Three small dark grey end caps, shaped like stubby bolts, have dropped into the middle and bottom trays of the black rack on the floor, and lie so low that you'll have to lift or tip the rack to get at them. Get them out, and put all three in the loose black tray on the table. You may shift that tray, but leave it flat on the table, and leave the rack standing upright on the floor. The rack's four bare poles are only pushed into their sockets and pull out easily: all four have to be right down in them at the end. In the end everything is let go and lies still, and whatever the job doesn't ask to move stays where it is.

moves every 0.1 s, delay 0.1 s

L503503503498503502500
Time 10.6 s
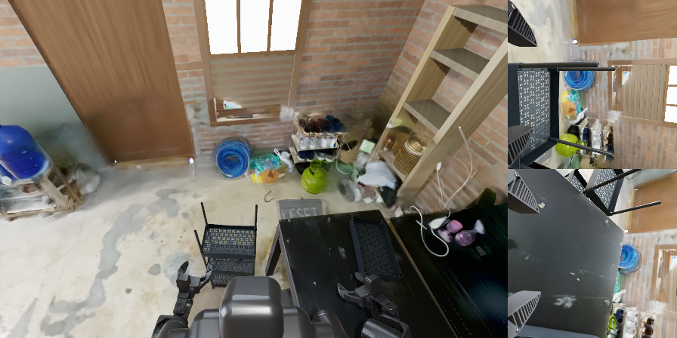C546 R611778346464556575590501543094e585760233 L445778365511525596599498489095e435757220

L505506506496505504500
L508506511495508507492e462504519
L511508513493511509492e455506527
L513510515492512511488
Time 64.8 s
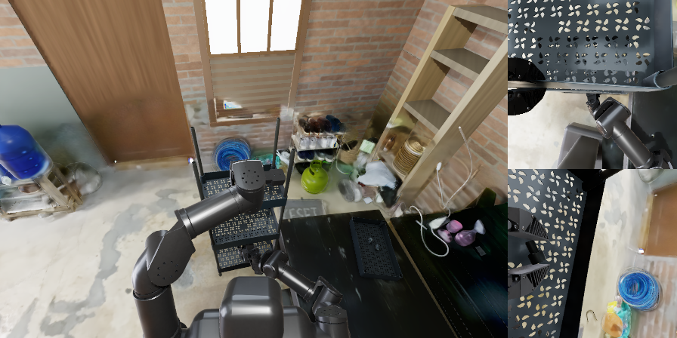C546 R495820402467566568590500544032e581763312 L500688374499600507520507402003e452638311

R505494486504500502490
R503497491503500502490
R503497491502500502490
R504493490504500502490
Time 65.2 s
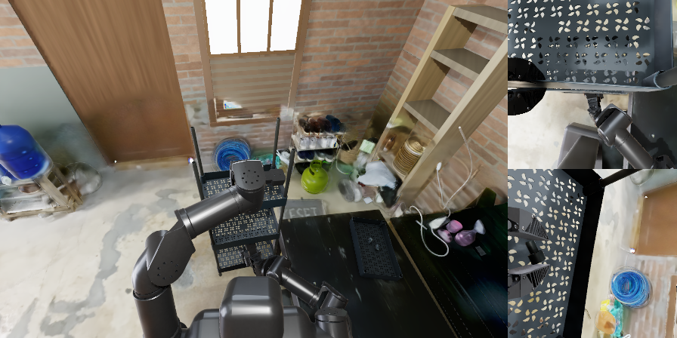C546 R497818399466561571590500543032e586764308 L500688374499600507520507402003e452638311

R505493489504500502490
R504493488503499502490
R505491490504500501490
R504490490504500501490
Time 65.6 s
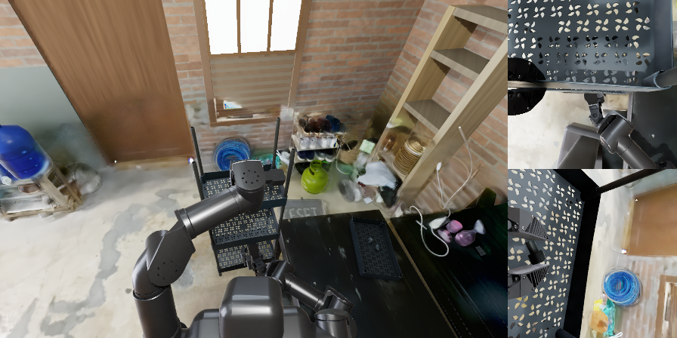C546 R499813395464555575590500543032e591764304 L500688374499600507520507402003e452638311

R503492489503499502490
R504492490503499502490
R504491490503500502490
R503490490503500502490
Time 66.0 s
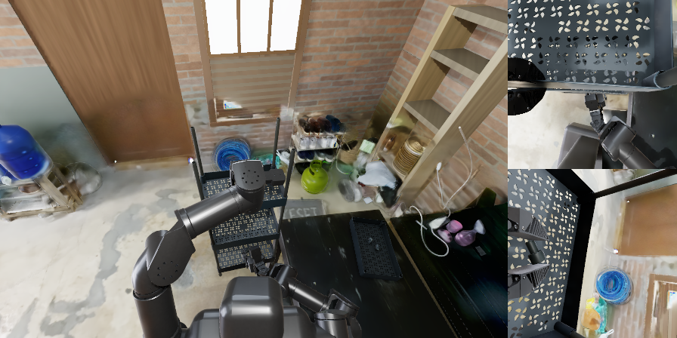C546 R501809392462550578590500544032e595764301 L500688374499600507520507402003e452638311

R504491490503499502490
R503495493
R501500496
R499501498
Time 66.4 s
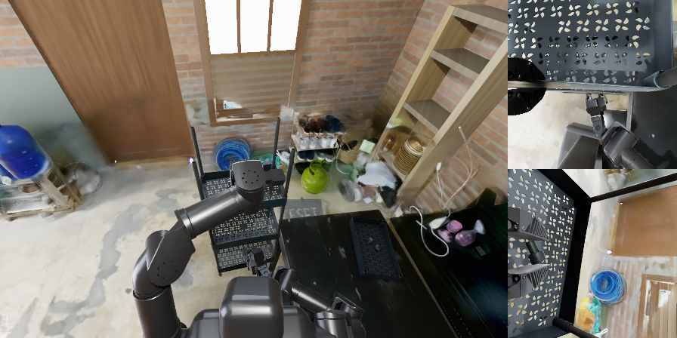C546 R502806389461547579590500544032e598763298 L500688374499600507520507402003e452638311

R499501498
R499501498
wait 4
R504499499499501500490e502500497
R513497495497502501490e508499491
R525491490494503503490e517496483
R534485484492504504490e525493476
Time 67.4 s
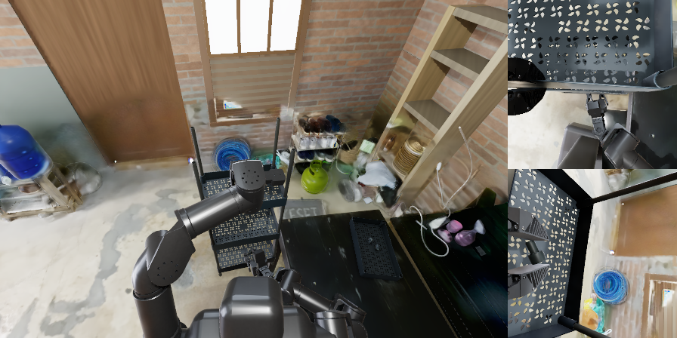C546 R505805386461549578590503543032e601762295 L500688374499600507520507402003e452638311

R538478479492503503490e529489472
R537472472493501502490e531484470
R533467467495498501490e532480470
R526466462496495500490e530477472
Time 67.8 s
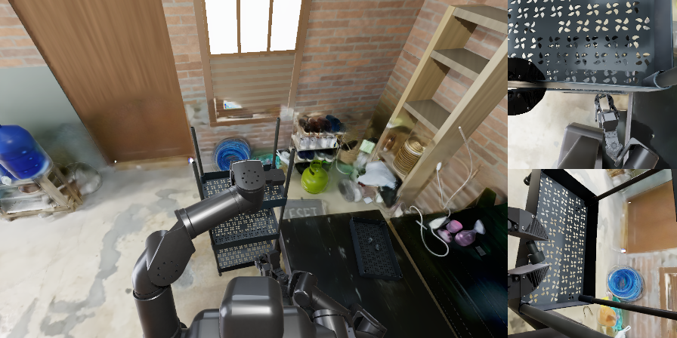C546 R519797375460557572591512541032e612757284 L500688374499600507520507402003e452638311

R519467461497494498490e527476477
R512471462498493497490e522477483
R507478469499493498490e516481487
R504487481500495498490e510488492
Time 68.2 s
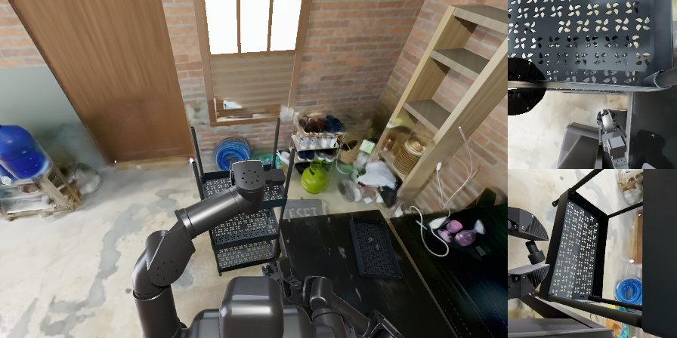C546 R525785358455561565586512549032e622749275 L500688374499600507520507402003e452638311

R502495493e504495497
R501498500
hold
hold
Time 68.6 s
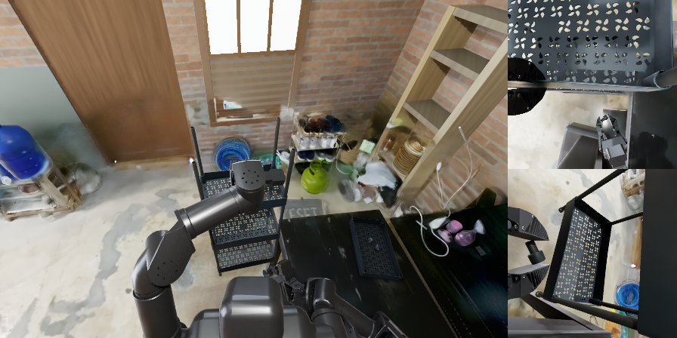C546 R525783355454562563585511551032e624746273 L500688374499600507520507402003e452638311

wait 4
R506501507501502499490e500500500
R523504525501507497490e499501500
R548508547502514494490e498502501
R574507566503521491490e498502502
R599504574503527490490e498502503
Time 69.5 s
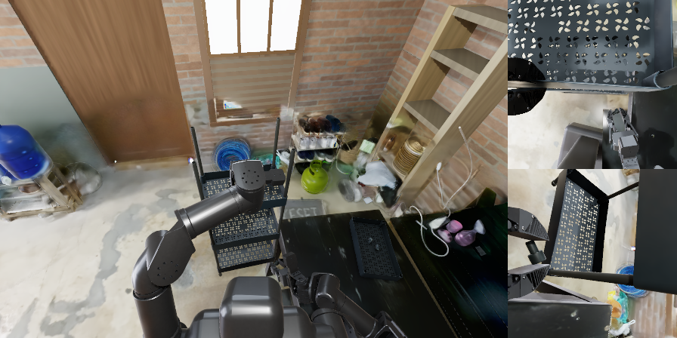C546 R540785368467564570592505539032e623746274 L500688374499600507520507402003e452638311

R620497574503531491490e498502503
R637492564502534493490e498503502
R648487547501537496490e498503501
R651486526500538499490e498503501
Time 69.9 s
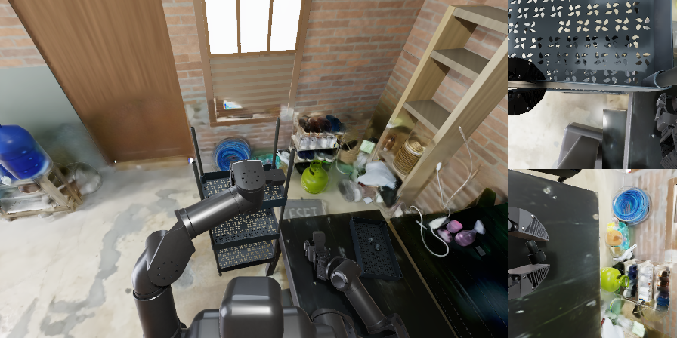C546 R592784393509564577600492495032e623747275 L500688374499600507520507402003e452638311

R644488505500536502490e498503500
R629492487499533504490e498503499
R610498474499529506490e498503499
R586501471499524507490e498503499
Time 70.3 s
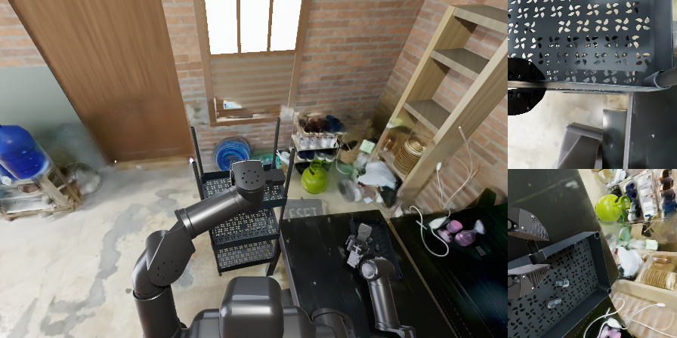C546 R648780392542566562585495448032e622748275 L500688374499600507520507402003e452638311

R561504473499518506490e498502500
R534503483500511504490e499501500
R513502493500505502490e500501500
R502501499
